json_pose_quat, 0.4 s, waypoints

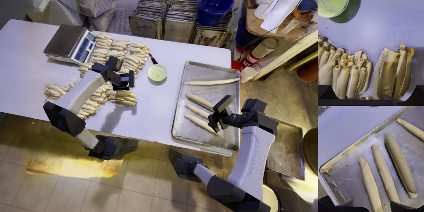R 283 -345 192, 31 42 -85, 78 -63 -2, 74. L 412 262 136, 26 -9 -96, -95 -22 -24, 50. Camera 113 -75 794, 30 7 -95, 21 -98 -1
{"right": {"position": [0.283, -0.345, 0.192], "rotation": [0.127, -0.869, -0.414, -0.241], "gripper": 0.074}, "left": {"position": [0.412, 0.262, 0.136], "rotation": [0.046, -0.769, 0.623, -0.132], "gripper": 0.050}}

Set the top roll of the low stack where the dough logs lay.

{"right": {"rotation": [0.128, -0.868, -0.414, -0.241]}, "left": {"position": [0.397, 0.277, 0.138], "rotation": [0.060, -0.747, 0.654, -0.102], "gripper": 0.049}}
